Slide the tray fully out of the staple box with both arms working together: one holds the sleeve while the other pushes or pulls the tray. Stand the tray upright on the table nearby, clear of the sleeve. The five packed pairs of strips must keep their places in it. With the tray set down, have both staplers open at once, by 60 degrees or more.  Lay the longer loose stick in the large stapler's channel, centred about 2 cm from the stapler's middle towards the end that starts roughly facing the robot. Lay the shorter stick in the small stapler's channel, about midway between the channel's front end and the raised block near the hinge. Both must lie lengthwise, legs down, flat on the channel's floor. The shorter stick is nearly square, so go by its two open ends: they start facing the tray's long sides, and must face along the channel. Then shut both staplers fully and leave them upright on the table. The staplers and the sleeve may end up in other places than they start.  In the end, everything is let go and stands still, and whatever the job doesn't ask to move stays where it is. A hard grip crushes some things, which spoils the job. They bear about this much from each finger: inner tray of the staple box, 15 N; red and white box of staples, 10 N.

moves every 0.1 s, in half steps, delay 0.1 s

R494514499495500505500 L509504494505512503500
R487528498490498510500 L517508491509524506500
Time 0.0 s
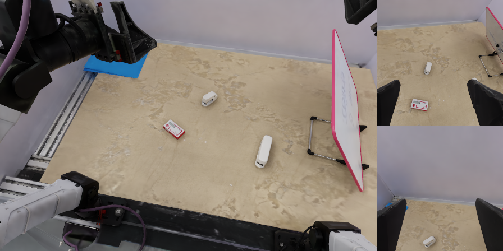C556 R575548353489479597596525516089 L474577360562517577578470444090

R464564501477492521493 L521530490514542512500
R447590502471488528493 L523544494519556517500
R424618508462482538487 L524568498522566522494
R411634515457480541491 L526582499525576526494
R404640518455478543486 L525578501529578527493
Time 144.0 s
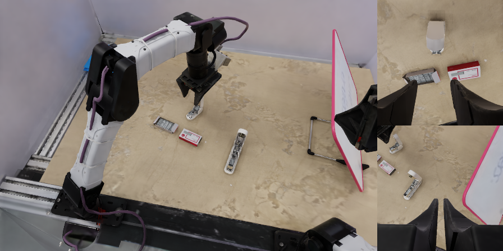C556 R571585317485542589599499517007 L504650379512598513573501431043

L531440535556500449488
L536444540557500447488
L538454542561500444488
L538460542562500442488
L533494535559502446488
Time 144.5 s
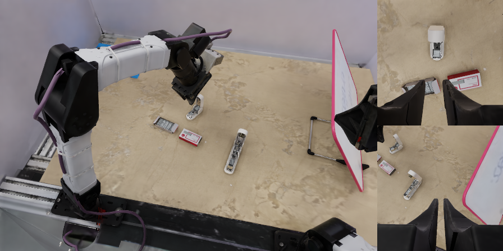C556 R570585317485542589599499517007 L502650377530589534573501432022

L530520531554502451489
L518534519540502464491
L509534506528502474493
L517492517524502477495
L528462527524502477500
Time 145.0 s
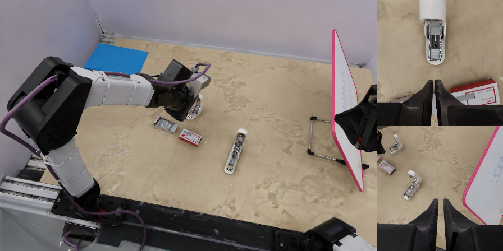C556 R570585317485542589599499517007 L498666372539581544573502432002

L533444535522502478500
L530444531521502480500
L525448524517502483500
L522452520515502485500
L520456519514502485500
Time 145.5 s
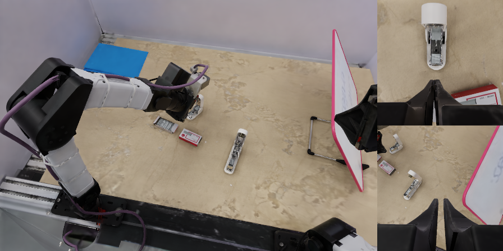C556 R570585317485542589599499517007 L499665374543577548573502432000

L514472512508502490500
L509490506503502495500
L504502499
L502504498
L500506498
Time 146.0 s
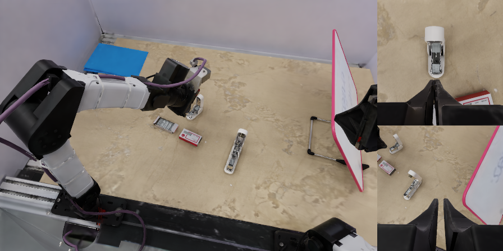C556 R570585317485542589599499517007 L502660376548571552573501431000

L500506498
L500506498
L500504498
L500504498
L500504498
L500504500
L500504498
L500504500
L500504500
L500504500
L500504500
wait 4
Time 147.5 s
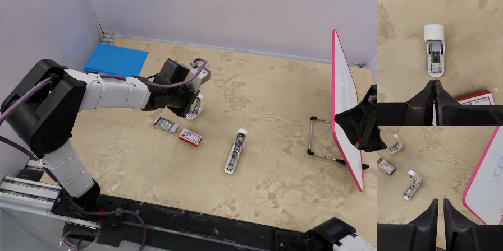C556 R570585317485542589599499517007 L501660376547572551573501431000

hold
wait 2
L510486512504500497500
L521474525507500493500
L526478532507500493500
L526492530507500495500
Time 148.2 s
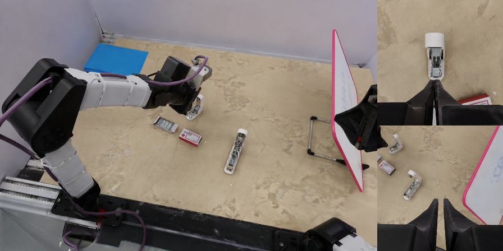C556 R570585317485542589599499517007 L503658378548570552573501431000

L523510526
L523518524
L510526512502500500500
L500532502500500500500
L498524498
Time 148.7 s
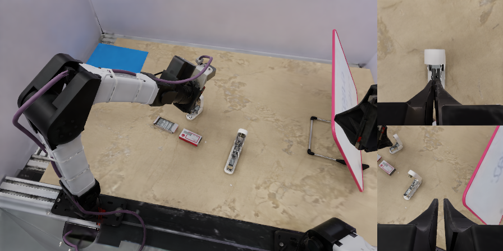C556 R570585317485542589599499517007 L506662381547572551573501431000

L495520497500500500500
L497518494
L495518493
L495514495
L495512495
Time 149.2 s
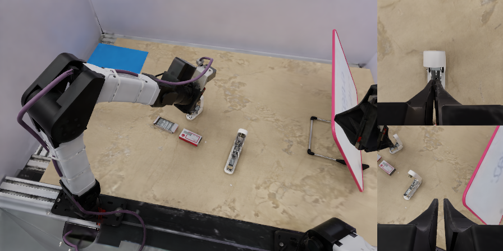C556 R570585317485542589599499517007 L506664381547572551573501431000

L495512495
L495512495
L495512495
L497508496
hold
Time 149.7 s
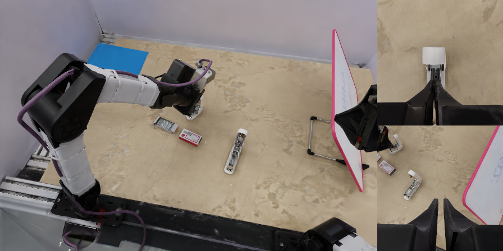C556 R570585317485542589599499517007 L505665380547572551573501431000

hold
hold
hold
hold
hold
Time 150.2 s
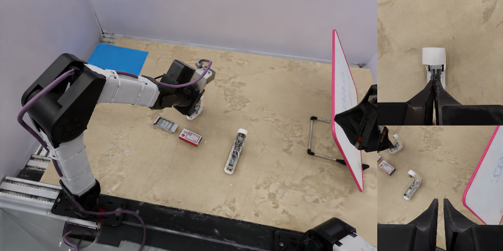C556 R570585317485542589599499517007 L506665380548571551573501431000

hold
L500502500
L500504500
L502506500502500500500
L502510500
L502510502
L501510504502502498500
L501508504
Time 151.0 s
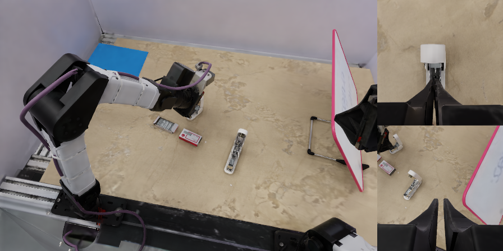C556 R570585317485542589599499517007 L505667380547572551572501431000

L500506502
L498508500500500500500
L498508498
L496508499
L496508499
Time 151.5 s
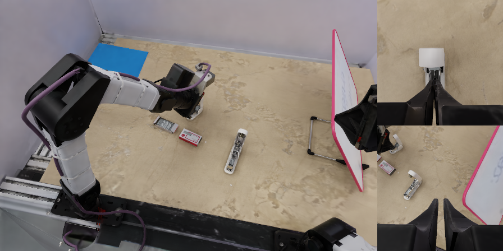C556 R570585317485542589599499517007 L506668380549570552572501430000

L495508497
L495508497
L495508497
L496508499
L495506497
L495506497
L496504499
L495506497
L495506497
L495506497
L495504497
L495504497
L496504499
L498504498
L496504499
L498504498
L498504498
L498504498
L498504498
L498504498
L498504498
L498504498
L498504498
hold
L503496506
L508490511500500500500
L513486516
L518480519504500497500
